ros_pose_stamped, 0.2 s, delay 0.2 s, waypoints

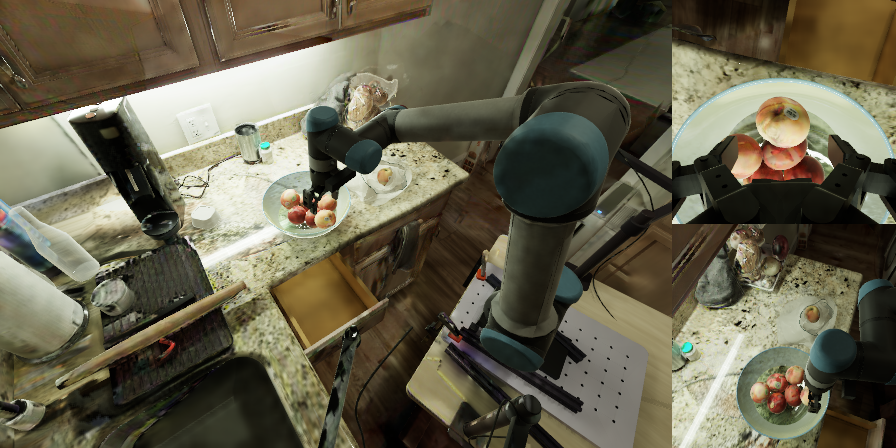R 590 102 148, 0 0 -100, 8 100 1, 80. Camera 153 578 832, 41 -49 -77, -77 -64 0
pose: {position: {x: 0.5901, y: 0.1019, z: 0.1476}, orientation: {x: 0.041, y: 0.999, z: 0.003, w: 0.002}}
gripper: {position: 0.0798}

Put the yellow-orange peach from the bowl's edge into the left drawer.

pose: {position: {x: 0.5907, y: 0.1010, z: 0.1454}, orientation: {x: 0.041, y: 0.999, z: 0.003, w: 0.001}}
gripper: {position: 0.0799}
